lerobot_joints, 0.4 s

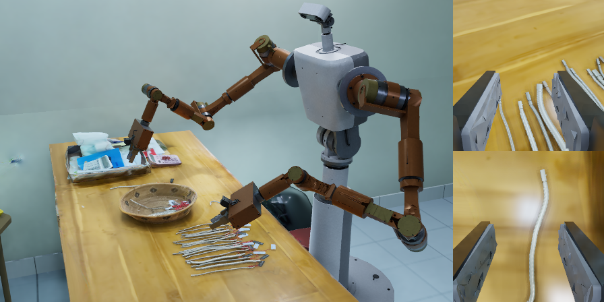R joints 151 -72 -92 -78 21 99 14, 659 -345 134, 43 2 -90, 4 -100 0, 31. L joints 63 56 -54 -117 -5 55 -49, 527 342 158, 75 -32 -57, -39 -92 1, 25. Camera 951 1616 874, -32 -88 -34, -94 34 0
{"right_j1.pos": 150.6, "right_j2.pos": -71.8, "right_j3.pos": -92.2, "right_j4.pos": -77.5, "right_j5.pos": 21.2, "right_j6.pos": 99.2, "right_j7.pos": 13.9, "right_grip.pos": 36, "left_j1.pos": 62.8, "left_j2.pos": 55.9, "left_j3.pos": -54.0, "left_j4.pos": -116.8, "left_j5.pos": -5.1, "left_j6.pos": 55.0, "left_j7.pos": -48.6, "left_grip.pos": 30}

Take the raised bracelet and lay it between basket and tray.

{"done": true}
